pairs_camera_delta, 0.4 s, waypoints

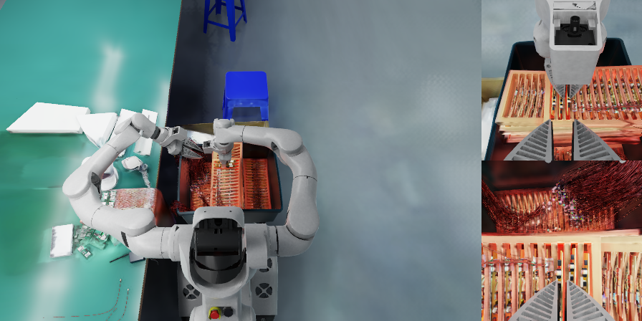R -85 23 1443, -4 47 88, -1 -88 48, 7. L -200 -31 1361, 66 35 67, 1 88 -47, 23. Camera 1203, 2 -48 -88

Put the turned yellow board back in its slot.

R: position x=+0 y=+0 z=+1 rotation rx=-0.2 ry=+0.0 rz=-0.1 grip=-7 | L: position x=+0 y=+0 z=+0 rotation rx=+0.0 ry=+0.0 rz=+0.0 grip=+1
